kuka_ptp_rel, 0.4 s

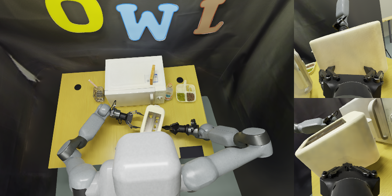R joints 18 16 -111 96 84 24 -41, 335 -160 118, 24 90 -37, 79 -40 -46, 0. L joints 27 -58 24 -67 -25 -33 71, 387 -23 120, -27 -93 -24, -90 33 -28, 89. Camera 1 -41 1356, 42 -2 -91, -7 -100 -1

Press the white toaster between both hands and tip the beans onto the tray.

R: PTP_REL {A1 -0.26, A2 0.60, A3 0.21, A4 0.39, A5 0.16, A6 0.51, A7 0.33}
L: PTP_REL {A1 -0.46, A2 1.32, A3 0.99, A4 -0.58, A5 -1.03, A6 -0.33, A7 -0.38}
L: GRIP(88.2)
